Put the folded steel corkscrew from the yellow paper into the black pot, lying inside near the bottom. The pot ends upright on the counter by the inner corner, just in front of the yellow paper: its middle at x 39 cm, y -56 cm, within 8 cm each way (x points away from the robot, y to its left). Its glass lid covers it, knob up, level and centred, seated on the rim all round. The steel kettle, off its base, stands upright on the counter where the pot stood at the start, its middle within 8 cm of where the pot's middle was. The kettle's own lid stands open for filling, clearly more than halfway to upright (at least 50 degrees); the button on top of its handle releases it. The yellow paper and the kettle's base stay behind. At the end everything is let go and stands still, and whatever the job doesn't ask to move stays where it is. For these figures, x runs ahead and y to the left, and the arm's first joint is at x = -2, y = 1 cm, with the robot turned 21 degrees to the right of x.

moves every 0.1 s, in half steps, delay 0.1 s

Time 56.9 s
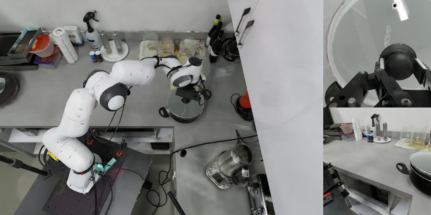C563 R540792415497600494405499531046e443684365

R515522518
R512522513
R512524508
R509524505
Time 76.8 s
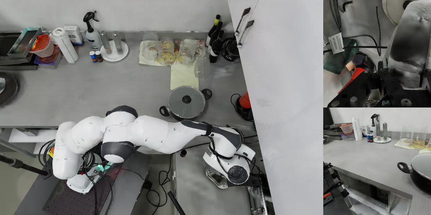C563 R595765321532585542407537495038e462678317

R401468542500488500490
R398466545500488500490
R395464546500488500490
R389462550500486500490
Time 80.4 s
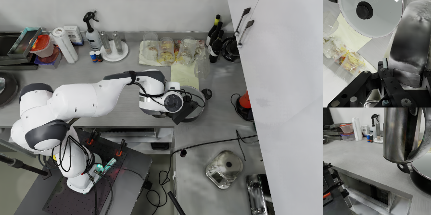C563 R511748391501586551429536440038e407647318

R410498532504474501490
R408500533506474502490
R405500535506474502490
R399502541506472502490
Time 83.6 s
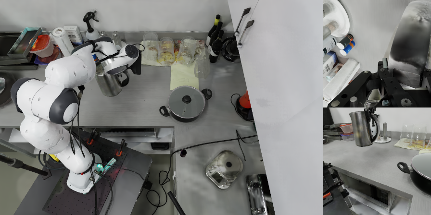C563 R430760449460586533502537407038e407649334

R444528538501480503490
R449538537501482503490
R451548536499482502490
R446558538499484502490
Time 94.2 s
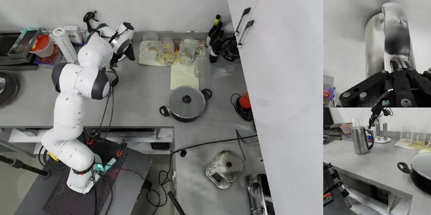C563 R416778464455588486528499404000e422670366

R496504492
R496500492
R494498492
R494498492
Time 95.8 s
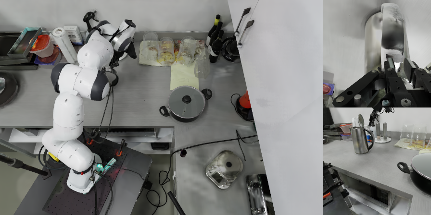C563 R421767464454587486529500404031e423669364

R557432526501500496540
R531474519499500496540
R520494515498500495537
R518498515497500497528
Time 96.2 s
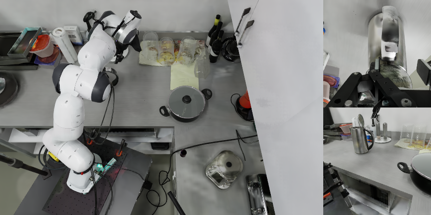C563 R426759465453588487528501404069e424669364

R517498517497500497519
R517498519499502497509
R512496519
R510494514
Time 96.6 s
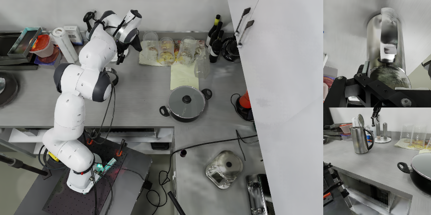C563 R428759466454588486529500404087e425670365

R506494508
R503494503
hold
hold
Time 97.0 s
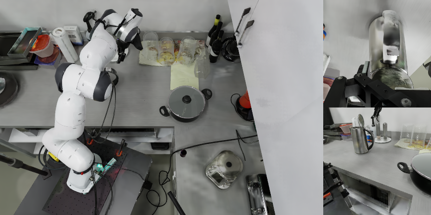C563 R429758468454588486528500404087e425671366

hold
R499502497
R499502497
R499502497
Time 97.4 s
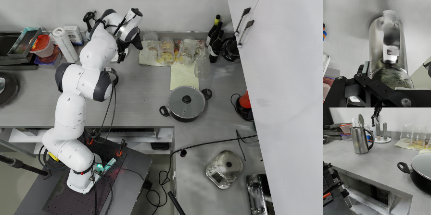C563 R429758468454588486528500404087e425671366

R499502497
R499502497
R499502497
R499502497
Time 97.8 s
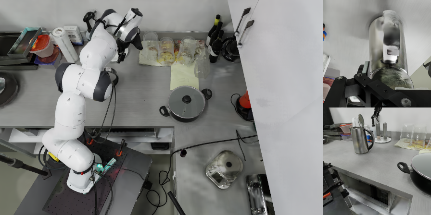C563 R429758468454588486528500404087e425671366

R499502497
R499500497
hold
hold
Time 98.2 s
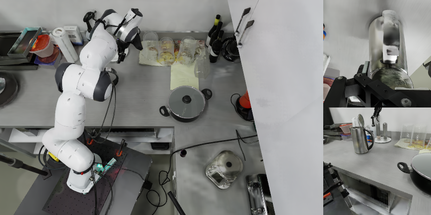C563 R429759468454588486528499404087e425671366

done
